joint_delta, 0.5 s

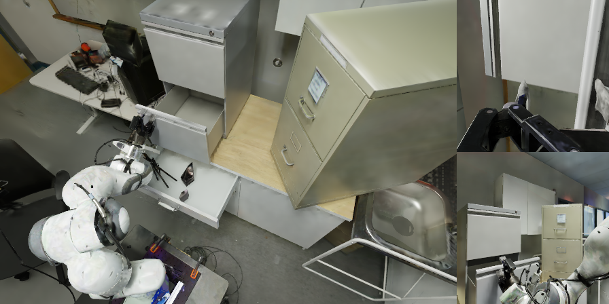R joints 38 0 6 -137 -147 100 65, 574 343 367, 89 11 45, 44 5 -90, 69. Camera 102 -346 1116, 49 28 -82, 50 -87 0

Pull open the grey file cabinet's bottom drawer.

R506512506477505448515499
